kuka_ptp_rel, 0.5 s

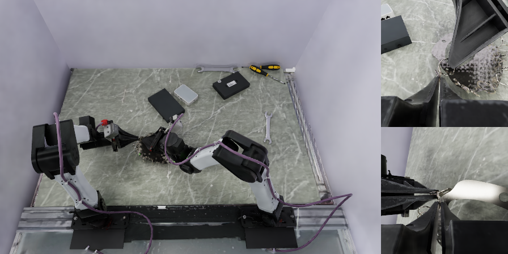R joints 59 120 57 46 15 61, 293 158 71, 70 66 -28, 20 -56 -80, 4. L joints 13 104 42 -20 84 85, 301 203 69, 24 -97 -9, -97 -23 -8, 3. Camera -175 7 957, 51 -3 -86, -1 -100 3

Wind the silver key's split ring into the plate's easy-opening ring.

R: PTP_REL {A1 -0.07, A2 -0.08, A3 -0.01, A4 -0.06, A5 -0.07, A6 -0.02}
R: GRIP(0.0)
L: PTP_REL {A1 0.03, A2 -0.08, A3 0.05, A4 -0.01, A5 -0.03, A6 -0.08}
L: GRIP(0.0)
